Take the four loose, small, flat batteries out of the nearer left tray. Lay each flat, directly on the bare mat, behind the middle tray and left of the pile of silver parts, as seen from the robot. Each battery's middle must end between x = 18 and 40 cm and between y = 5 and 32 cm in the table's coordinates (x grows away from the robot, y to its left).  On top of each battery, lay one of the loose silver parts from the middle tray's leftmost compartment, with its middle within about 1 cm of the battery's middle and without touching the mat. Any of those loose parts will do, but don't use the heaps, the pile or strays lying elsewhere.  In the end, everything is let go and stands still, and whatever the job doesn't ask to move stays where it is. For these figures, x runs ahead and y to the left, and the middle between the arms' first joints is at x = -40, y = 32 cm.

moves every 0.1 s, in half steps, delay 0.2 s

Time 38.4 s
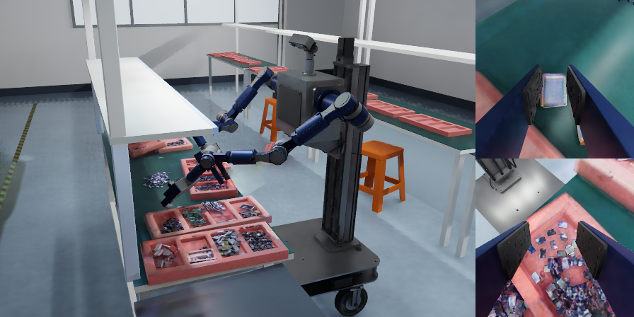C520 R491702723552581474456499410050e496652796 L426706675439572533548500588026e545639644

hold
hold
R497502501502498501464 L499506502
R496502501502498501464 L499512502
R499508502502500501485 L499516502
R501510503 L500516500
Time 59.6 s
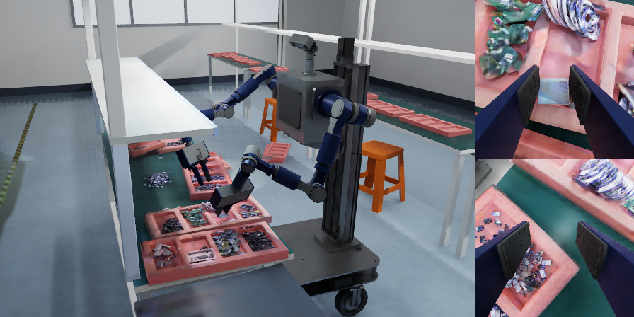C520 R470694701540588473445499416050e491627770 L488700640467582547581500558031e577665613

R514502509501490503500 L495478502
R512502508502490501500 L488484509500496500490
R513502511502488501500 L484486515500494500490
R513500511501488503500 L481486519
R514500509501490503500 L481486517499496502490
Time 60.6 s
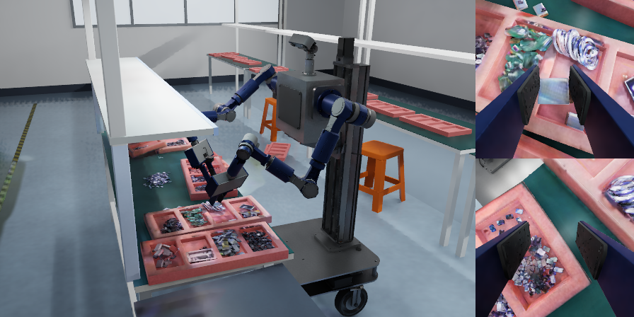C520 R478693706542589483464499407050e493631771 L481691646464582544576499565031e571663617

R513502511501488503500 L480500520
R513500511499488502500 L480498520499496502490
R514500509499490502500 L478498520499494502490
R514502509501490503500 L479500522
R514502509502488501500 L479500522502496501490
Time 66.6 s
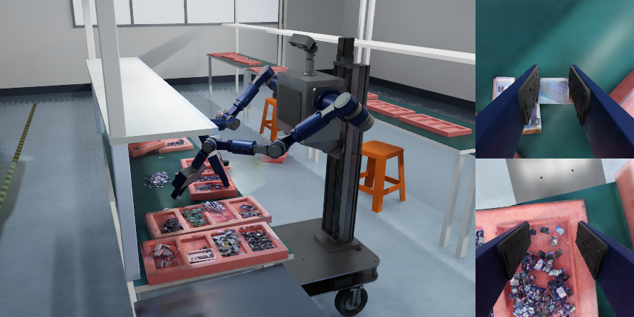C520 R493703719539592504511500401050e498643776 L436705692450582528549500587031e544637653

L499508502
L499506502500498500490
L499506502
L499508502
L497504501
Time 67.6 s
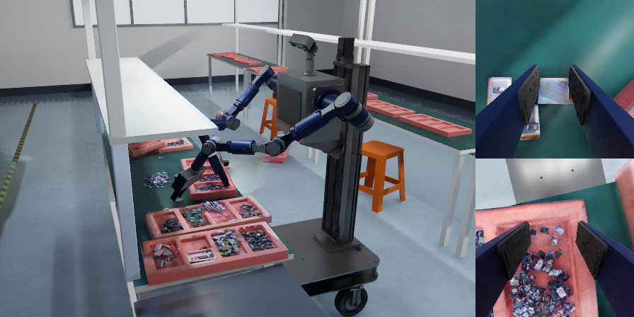C520 R493703719539592504511500401050e498643776 L435708692450582527548500588031e543635654

R494504498500498500465 L502512501
R496508499500498500486 L500516500
R500514500 L500518500
R502516501 L499512502
R502516501 L499508502
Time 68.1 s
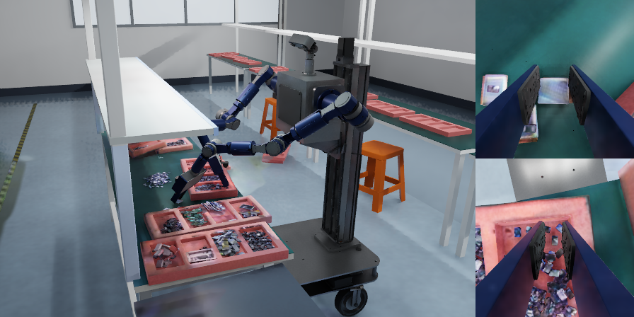C520 R492705719540592505512500401017e498643775 L435711692450582527548500588031e543634654

R500514500501498498500 L500504500500500500514
R500514500 L500500500500500500514
R500512500 L500500500500500500507
R500510500 L500498500
R500506500 L500486500
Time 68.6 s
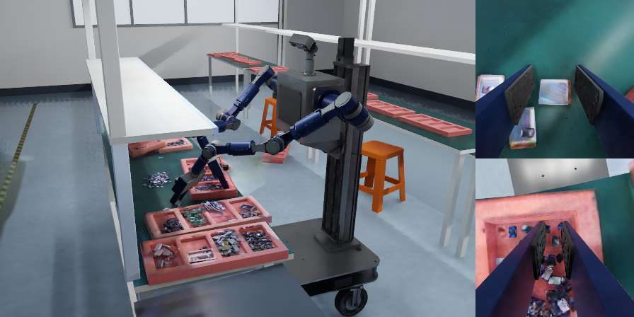C520 R493709719540591506513500401016e498643775 L435712692450582527548500588044e543633654

R500504500 L501476498
R500504500 L501482498
L504484495500500500522
L505476493500500500522
L506474494500500500506
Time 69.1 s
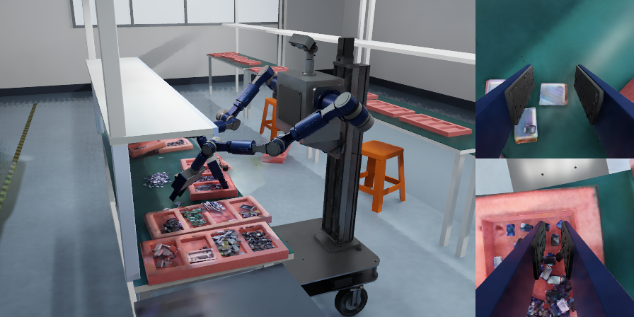C520 R492709719540591506513500401016e498643775 L435707693450582528548500588051e544635654

L506474494
L506474494
R500502500500498500484 L509476493
R498502499500498500484 L510478489
R500498500500498500494 L513478488
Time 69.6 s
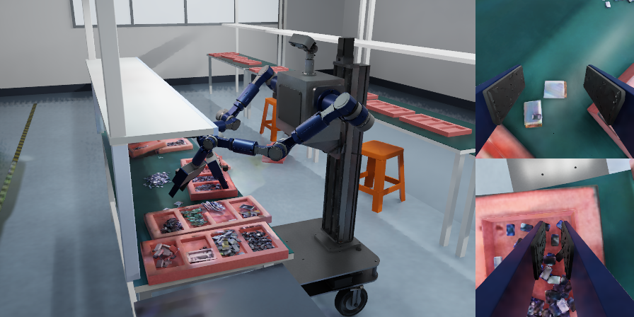C520 R492709719540591506513500401012e498643775 L437700691450582528548500588066e546639652

R500496500500500500494 L513478488498502499500
R500498500500500500494 L513480488
L511478487
L513478488
L509484493
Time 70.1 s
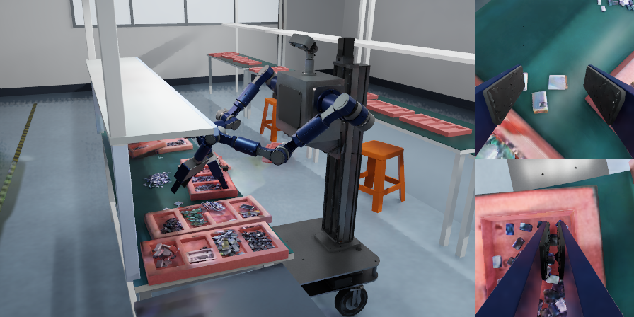C520 R492709719540591506514500401007e498642775 L439694688450582527548500587066e547643651

L512492489499502497500
L517494483
L520494480499500497500
L522496480
L522494480499500496500
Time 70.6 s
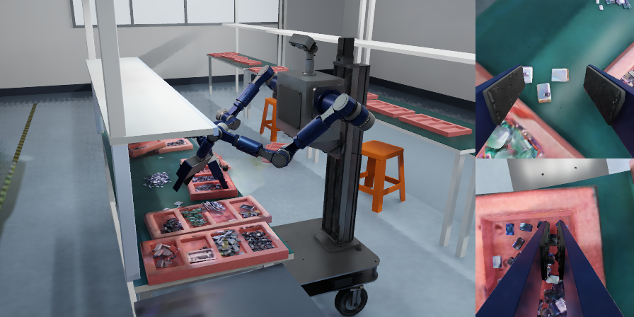C520 R492709719540591506514500401007e498642775 L443691684451583527549501587066e549645649

L520496480
L519494481499502497500
L519496483
R500498500 L519498481497500497500
R498496499 L520500480
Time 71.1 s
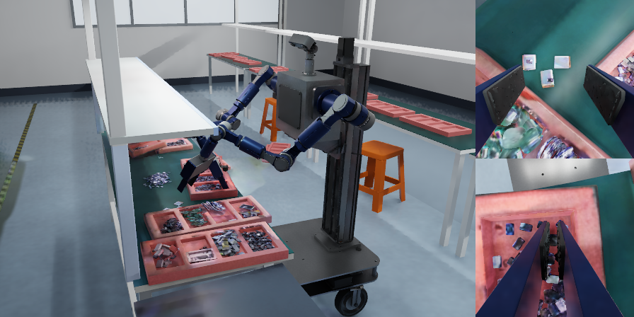C520 R492709719540591506514500401007e498642775 L448689679453584527550500587066e551648646

R499496497 L520500480499502497500
R501494498 L522502480499502497500
R500494500 L522500480497500497500
R500494500 L522500480
R501494498 L520500480499500497500
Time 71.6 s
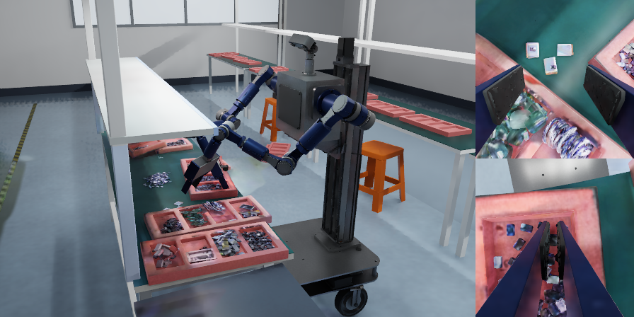C520 R492709719540591506514500401007e498642775 L454689674456586526550500586066e553651644

R499494497 L519502481499500496500
R498492499 L519500481499502496500
R497490501500502500494 L520500480497502497500
R499490502 L520500480
R500488500 L522502480499500497500
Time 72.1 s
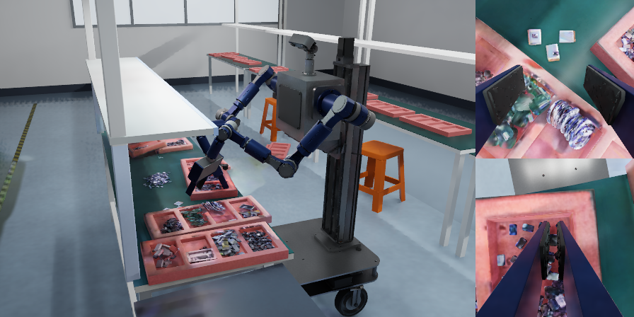C520 R492707719540591506514500401007e498642774 L459689669459588525551500586066e554653641

R498488499500502500494 L523502478499500496500
R498490499 L522500480497500497500
R500490500500502500494 L522500480497500497500
R500490500 L519502481
R496490499500506500494 L519500481499502497500
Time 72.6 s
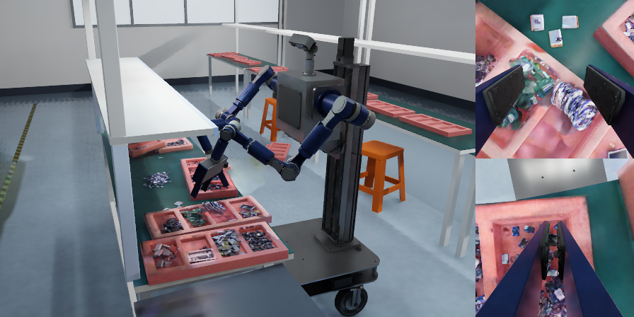C520 R492704718540591506513500401007e498641774 L464690664461589523551500586066e556655639

R494492498500508500494 L522500480
R494492498500506500494 L520500480497500497500
R496494499500506500494 L522502480
R496494499500508500494 L522500480499500497500
R494492498500508500494 L523502478499502496500
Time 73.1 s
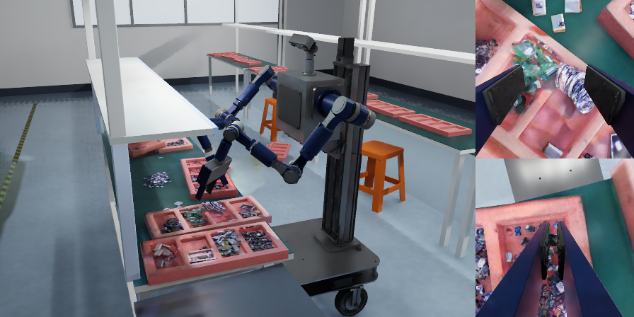C520 R491702718540591503508500400007e497641775 L469690659463591522552500585066e558657636

R494492498500508500494 L520500480497502497500
R496494499500506500494 L519500481
R494494498500508500494 L519500481499500497500
R492494497500510500494 L520500480499500496500
R492494497500510500494 L522500480
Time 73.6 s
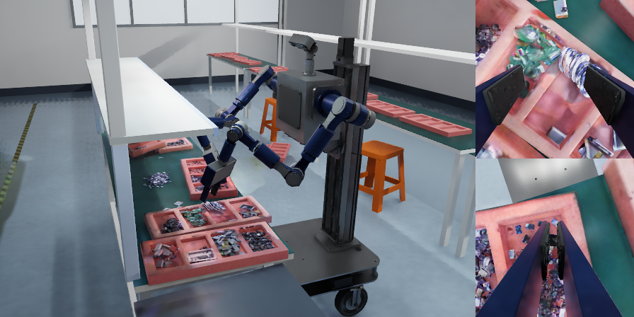C520 R490700717540592501501500400007e497641775 L475690654466592521553500585066e560658634

R493494495500510500494 L522500480497500497500
R493494495500510500494 L522502480
R492494497500510500494 L520500480499502497500
R492494497500510500494 L523500478498502495500
R494496498500508500494 L516500485
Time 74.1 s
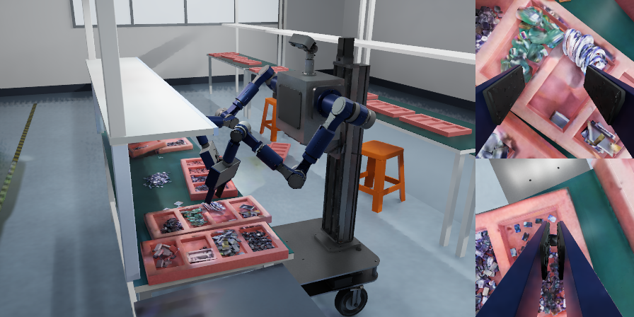C520 R488698716540592497492500400007e496641776 L480690649469593519553500585066e562660631

R492496497500508500494 L515502486
R491496497500512500494 L519502481
R491494495500514500494 L523504478497500497500
R489494494500512500494 L522504480
R489496496500512500494 L522502480499502497500
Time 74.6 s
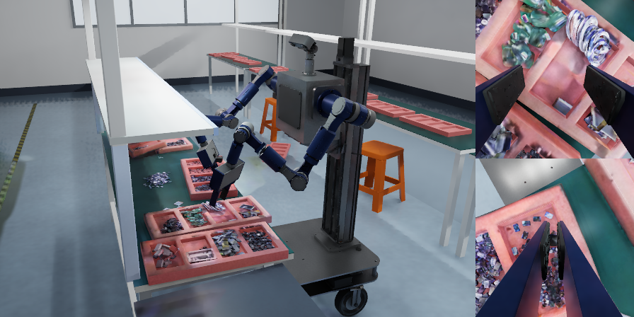C520 R486697716540592493483500402007e496641777 L485690644471594518553500585066e564661629

R491496497500512500494 L519502481
R489496496500514500494 L514512484
R485498495500516500494 L512522489
R483498494500518500494 L512524489
R486496493500518500494 L512524489
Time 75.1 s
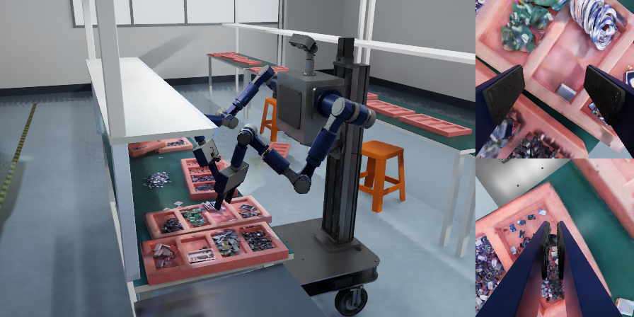C520 R483696714539591488471500404007e496642777 L490692640473595517554500584066e567663626

R491498495500512500494 L508516494
R487500495500516500494 L503518497
R479498493500524500494 L501524498501500503500
R477498492500524500494 L503526499
R475500491500524500494 L503522499501500503500
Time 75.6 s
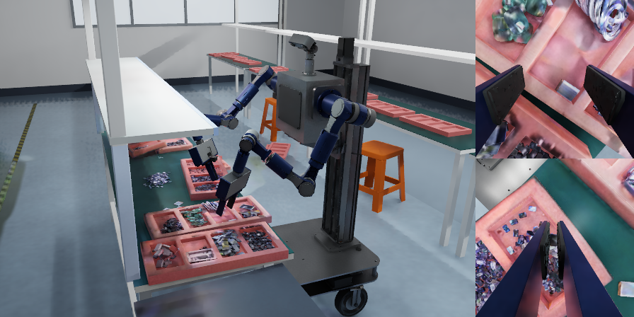C520 R479695713537591482456500410007e496643778 L491698638472594518554500584066e571665625

R474502491500528500494 L500516500
R480502491498524499494 L502512501
R479500493500522500494 L500504500
R475500491500526500494
R478500490499524502494
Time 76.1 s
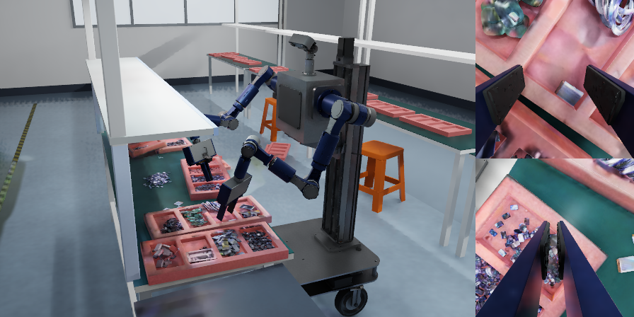C520 R473695710532591474436500423007e497644779 L492702638471594519554500584066e574667625

R477502492500524500494
R475502491500528500494
R479500493500524500494
R477500492500522500494
R474500491500526500494
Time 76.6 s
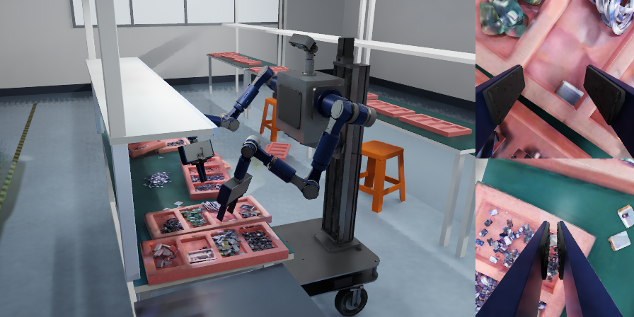C520 R467695708524591468420500441007e498646779 L492703638471594519554500584066e574667625

R479502493500524500494
R479502493500524500494
R474500491500526500494
R477500492499522502494
R477500492499524502494
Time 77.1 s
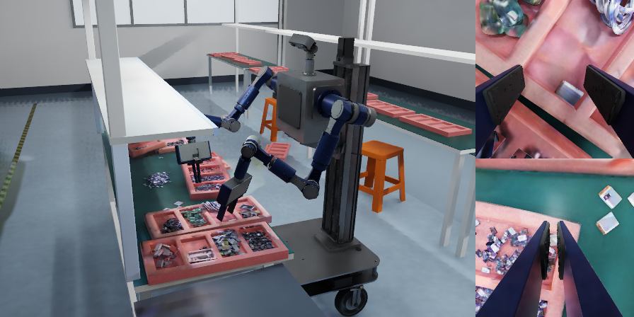C520 R460696707516592463408500461007e499647779 L492703638471594519554500584066e574667625

R475502491500528500494
R479500493500522500494
R479502493500522500494
R473502493500528500494
R479502495500524500494
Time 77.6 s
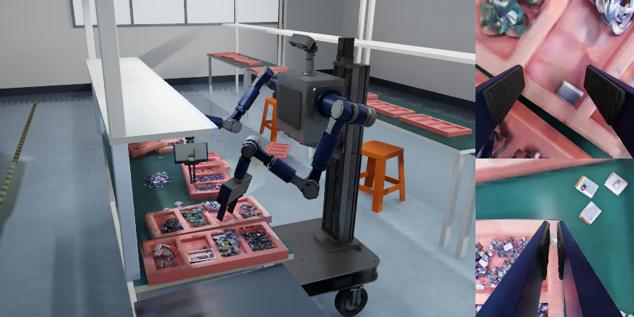C520 R454696704507592461402500482007e501648777 L492703638471594519554500584066e574667625

R481504493500522500494
R481506493500522500494
R481506493500520500494
R489504496500512500494
R491504497500512500494
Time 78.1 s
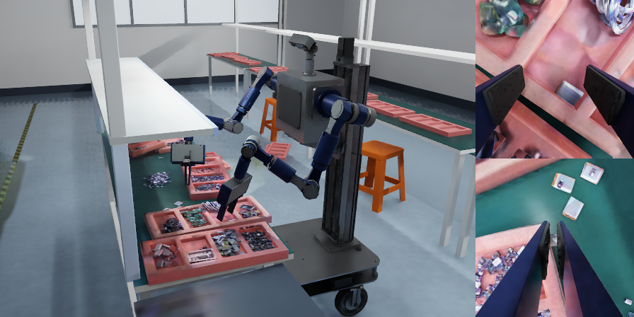C520 R448697703498592460400500504007e503649776 L492703638471594519554500584066e574667625

R489506496498516499494
R489508496500514500494
R491508497500512500494
R492506497500512500494
R492508497500510500494
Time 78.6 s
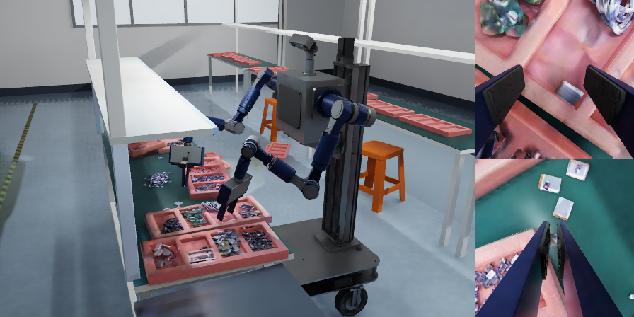C520 R445699702493591460401500517007e504650774 L492703638471594519554500584066e574667625

R494508498500508500494
R494506500500508500494
R494506498500508500494
R496504499
R498504499500504500494
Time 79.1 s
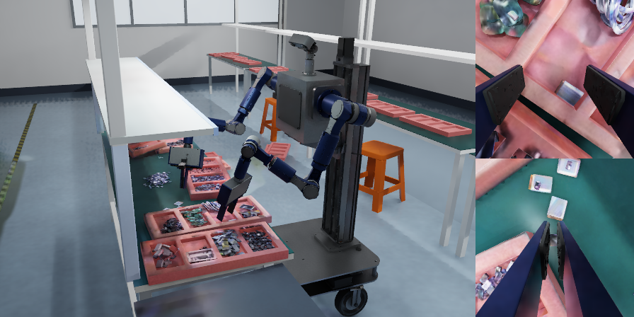C520 R443700701489591461403500525007e505650774 L492703638471594519554500584066e574667625

R498506499500506500494
R498508499
R496508499500506500494
R496508499500506500494
R498504499
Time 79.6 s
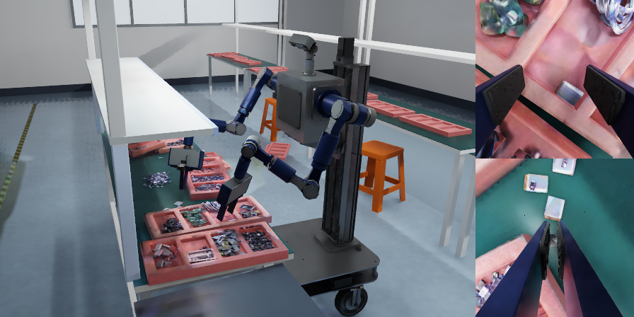C520 R442702701488591462404499530007e506651773 L492703638471594519554500584066e574667625

R498504499500504500494
R498506499500506500494
R498506499
hold
hold
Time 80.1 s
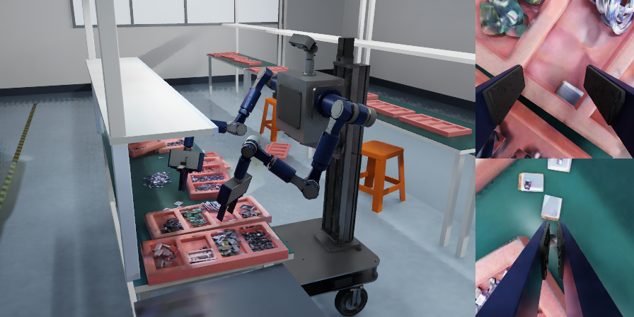C520 R442704701486591462406500533007e507651773 L492703638471594519554500584066e574667625

hold
hold
R496502488 L501502504502500501460
R493504478 L499502508502500501460
R495502483 L498502506500500500460
R495500483 L499502502500500500470
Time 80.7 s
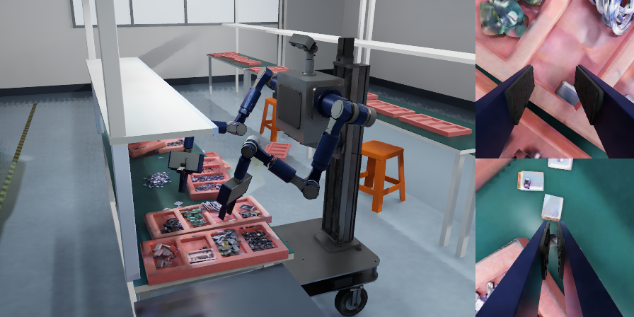C520 R442705700487592462406500534007e507650772 L492703639471594519554500584037e574668625

R494502476 L499502502500500500489
R493502472 L499504502
R492504474
R492508476 L499504502
R492510476 L497504501
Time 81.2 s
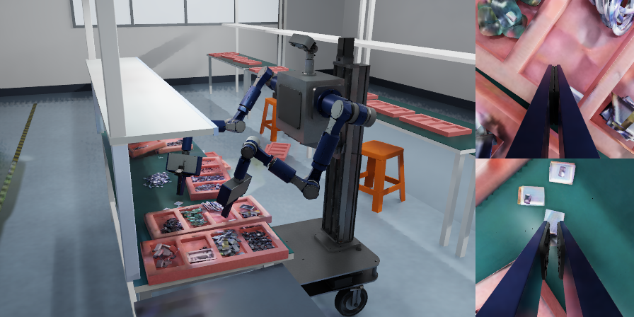C520 R440706694486592462406500534007e505646768 L491703639471594519554500584000e575668626

R494510476 L499504502
R496514486 L501506498501500503500
R498518495 L501508496
R500520500 L501512498
R501518504 L501514498
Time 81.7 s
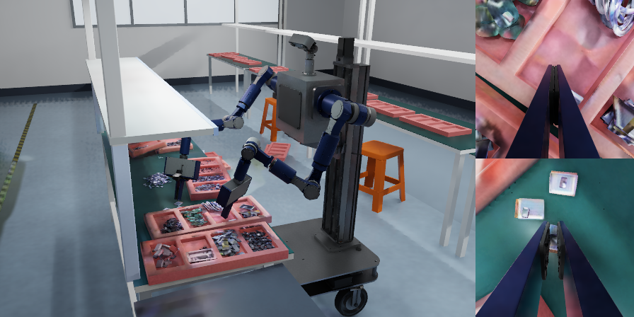C520 R438709689486592462406500534007e503641766 L491704640470593520555500584000e575668626

R501512503 L501514498502500501500
R502508501 L500512500
R500502500500502500515 L500510500
R500500500500502500515 L500508500
R500500500500500500507 L500506500499500502500
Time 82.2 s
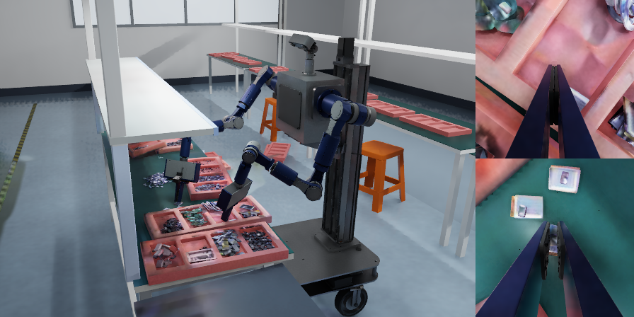C520 R438712689486591462406500534010e503641766 L491707639469593520554500584000e577669626

hold
R500488500 L508502503
R500476500 L514500507
R501478498 L513498507
R504480501500502500529 L505500504
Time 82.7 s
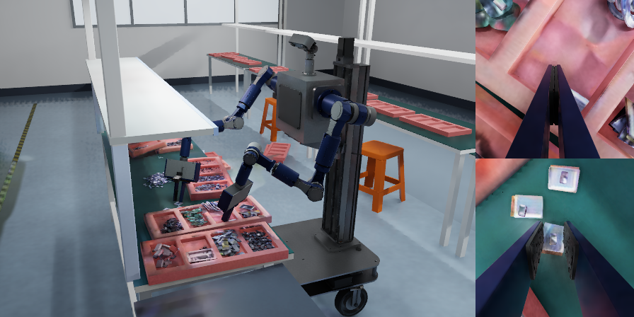C520 R438711689486591462406500534021e504641766 L492708640468593521555500584000e579670626

R507476505500506500529 L501500504
R508474507500506500509 L500500506
R510476508500506500500 L500500506
R508476507500506500500 L501500504
R514480509498506499500
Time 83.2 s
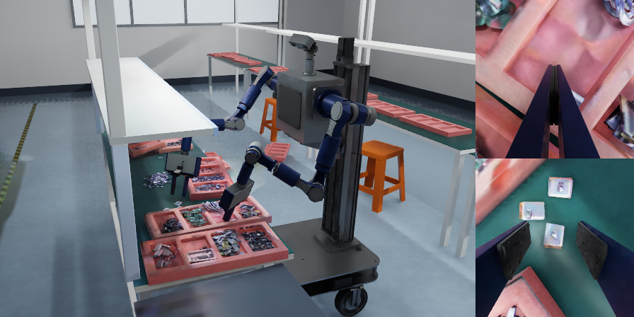C520 R439704690484591462408500538050e505643766 L493708640468593520554501584000e580671627

R517484512497508501500
R520488516500508500500
R520488516500508500500
R518486515497508501500
R520486516497508501500
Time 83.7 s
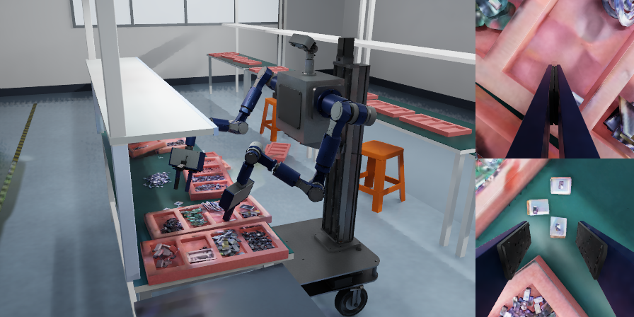C520 R443699693481591463410500544050e509648767 L493708641468593520554501584000e580671627

R520486516500508500500
R515490512
R515494512498506499500
R520496516497508501500
R523500519497506501500
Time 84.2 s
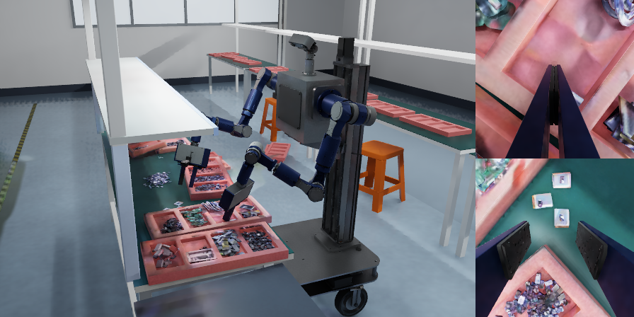C520 R447695697479590463413500550050e514653768 L493708641468593520554501584000e580671627

R523500519497506501500
R524500517497506501500
R524500517499506502500
R521498518499508502500
R521498518497506501500
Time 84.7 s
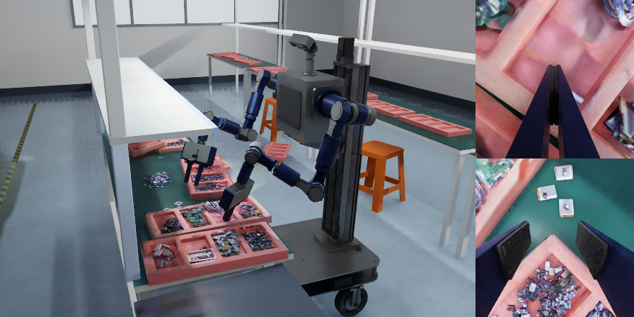C520 R453694701475589462416500555050e520659771 L493708641468593520554501584000e580671627

R522500516498506499500
R521500518498506499500
R523498519497506501500
R524500517497508501500
R524500517499506502500
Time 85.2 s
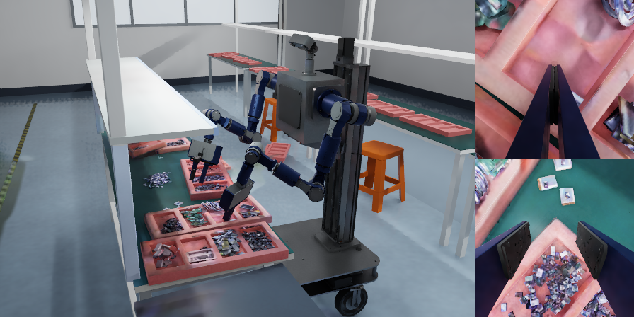C520 R459694705472588462419500559050e526663774 L493708641468593520554501584000e580671627

R523500519499506502500
R523500519497506501500
R521500518497506501500
R521500518497506501500
R521500518499506502500
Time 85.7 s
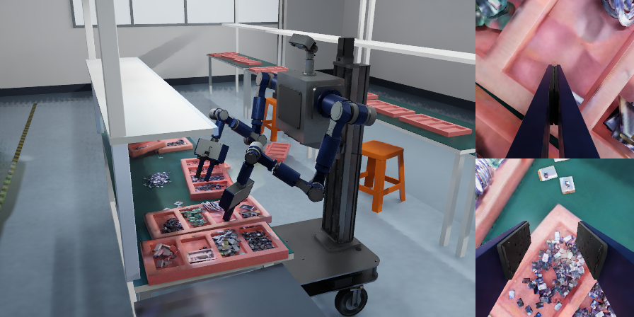C520 R465693710469587462423500564050e533668777 L493708641468593520554501584000e580671627

R523500519499508502500
R524500517497508501500
R524502517497506501500
R523500519497506501500
R523500519499506502500
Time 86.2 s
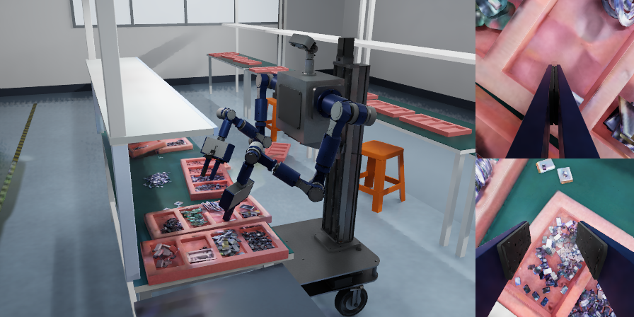C520 R470693714465586462427500569050e540671780 L493708641468593520554501584000e580671627

R518500515
R518500515497506501500
R520500516497508501500
R524500517499506502500
R523498519499506502500
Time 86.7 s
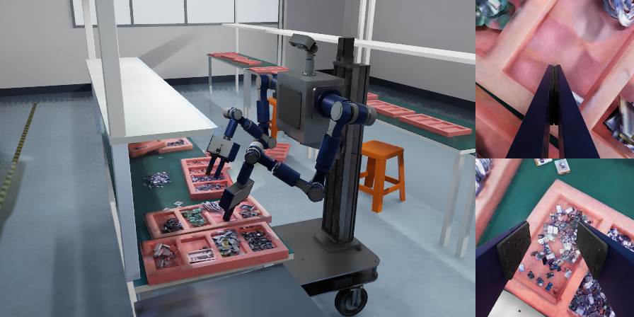C520 R476693719462585463431500572050e546673784 L493708641468593520554501584000e580671627

R523500519497506501500
R522500516497506501500
R513502511
R510506508500502500500
R513510511499504502500
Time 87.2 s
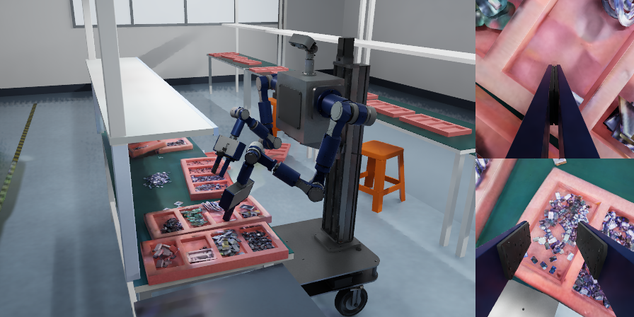C520 R481693723459584464435500576050e553675788 L493708641468593520554501584000e580671627

R513510511
R513510511500504500500
R510508508
R510508508497502501500
R506506506
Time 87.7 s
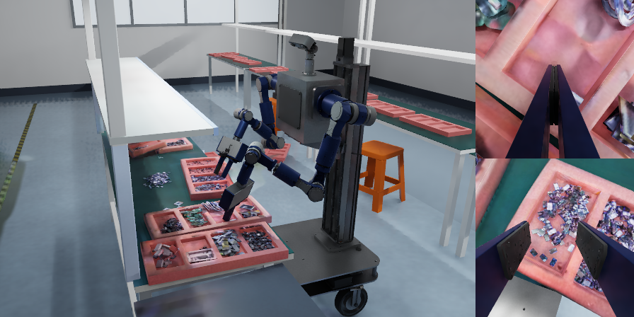C520 R484695726457583465437500578050e557676791 L493708641468593520554501584000e580671627

R503508503
R502510501
R500510500
R500510500
R500510500
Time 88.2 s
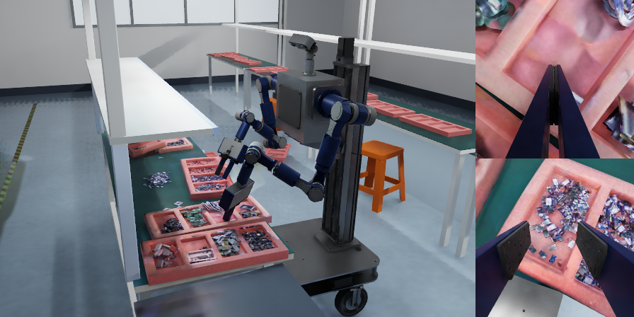C520 R485697727456583465438500578050e560676794 L493708641468593520554501584000e580671627

R500508500e494502511
R502508501e492502510
R500508500
R500508500
R500506500
